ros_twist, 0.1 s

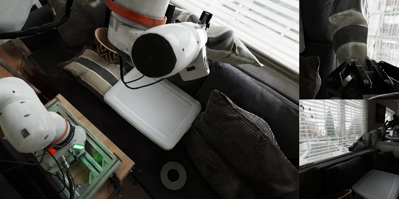R 533 -248 755, 86 12 -50, 50 5 87, 21. Camera 110 -396 1119, 34 30 -89, 66 -75 0

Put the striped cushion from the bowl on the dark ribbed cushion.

twist: {linear: {x: -0.015, y: -0.101, z: -0.068}, angular: {x: 0.03, y: -0.23, z: -0.08}}
gripper: {position: 0.000}
